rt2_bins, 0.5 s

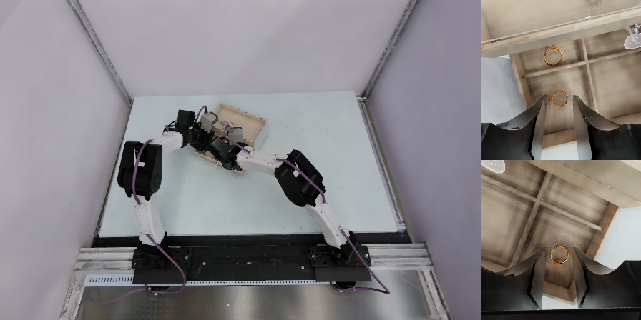R 382 38 27, 67 -12 -73, -6 -99 11, 30. L 460 168 35, 48 -46 -75, -65 -76 4, 29. Camera -177 4 972, 51 2 -86, -1 -100 -3

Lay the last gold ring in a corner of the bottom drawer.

0 128 128 128 128 128 128 177 128 128 128 128 128 129 176
